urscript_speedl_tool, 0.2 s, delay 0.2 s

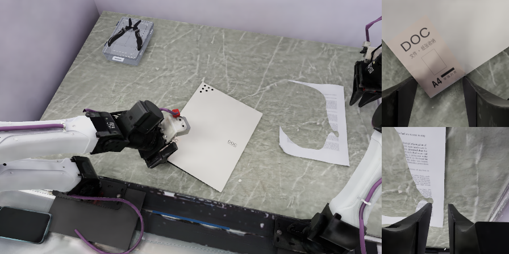R 514 639 433, 0 100 5, 98 1 -22, 23. L -91 692 286, 49 84 23, 43 0 -90, 60. Camera 717, 0 88 47, 100 0 0

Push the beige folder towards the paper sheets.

speedl(in_tool([0.000, 0.000, 0.000, 0.00, 0.00, 0.00]), a=5) # right
rq_move(189) # right
speedl(in_tool([0.042, 0.049, 0.031, 0.21, 0.00, -0.29]), a=5) # left
rq_move(86) # left
